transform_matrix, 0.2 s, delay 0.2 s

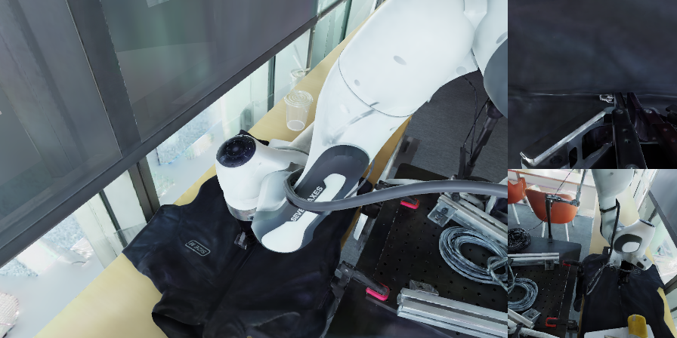R 566 130 33, 1 -21 -98, -4 98 -21, 8. Camera 298 551 747, 40 -60 -69, -83 -55 0
matrix: -0.999 -0.042 0.006 0.566 -0.042 0.977 -0.209 0.130 0.003 -0.209 -0.978 0.033; gripper: 0.008

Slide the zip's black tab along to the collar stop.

matrix: -1.000 -0.007 0.001 0.559 -0.007 0.978 -0.208 0.199 0.001 -0.208 -0.978 0.036; gripper: 0.000
